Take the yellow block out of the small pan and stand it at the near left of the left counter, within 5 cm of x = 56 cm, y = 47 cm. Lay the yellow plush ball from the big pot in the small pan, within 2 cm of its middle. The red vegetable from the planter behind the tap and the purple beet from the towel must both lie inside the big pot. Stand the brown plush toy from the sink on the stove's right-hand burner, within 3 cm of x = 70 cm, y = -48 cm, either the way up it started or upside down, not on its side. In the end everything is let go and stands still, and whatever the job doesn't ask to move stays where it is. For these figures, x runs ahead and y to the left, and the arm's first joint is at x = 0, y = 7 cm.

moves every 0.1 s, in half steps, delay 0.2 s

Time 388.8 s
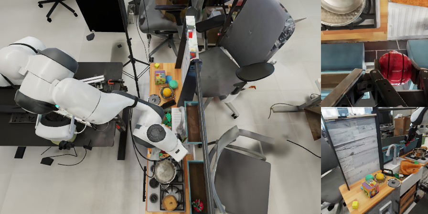C566 R525732283535594496507502600046e409615321

R456540443502508532490
R458544443500510532490
R457544441500510532490
R456546443498510531490
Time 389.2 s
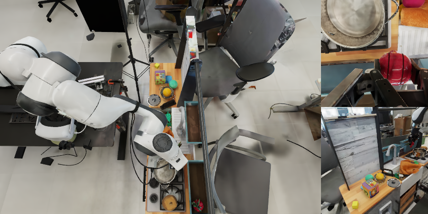C566 R517736276519598497509501600046e409618320

R454546444498510531490
R450548447499510529490
R450550449497510528490
R448554453495510526490
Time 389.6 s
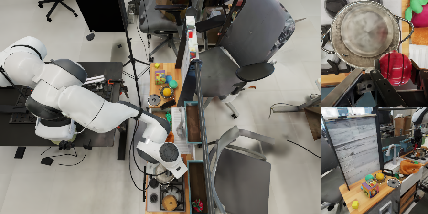C566 R510742269505600499511501599046e411626320

R449554457495510526490
R463542466494508519490
R470540469493506515490
R475536473494506511490
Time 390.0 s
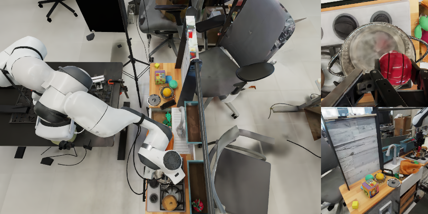C566 R503750265493600500514501599046e413634319

R475534475494506511490
R477530475492506510490
R478526478493504508490
R482522479494504506490
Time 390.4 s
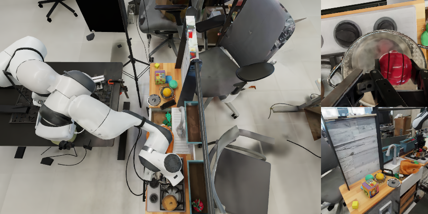C566 R501755263490599501515501599046e413640319

R483520482494504506490
R486518480494504506490
R486518480494504506490
R486518480494504506490
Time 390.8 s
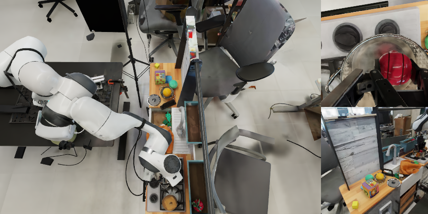C566 R500759263489599501515501599046e413643319

R485512482494504506490
R485508482494504506490
R487502483494504506514
R487500483494504506511
